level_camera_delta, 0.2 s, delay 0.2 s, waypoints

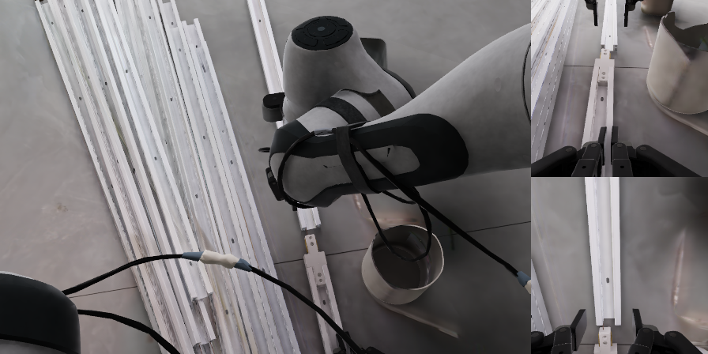R 74 834 359, 3 99 -15, 98 -1 18, 52. L 118 861 139, -12 63 77, 98 -2 18, 9. Camera 883, 0 90 43, 100 0 0

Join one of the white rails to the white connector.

R499513488502499501499 L500500500500500500491
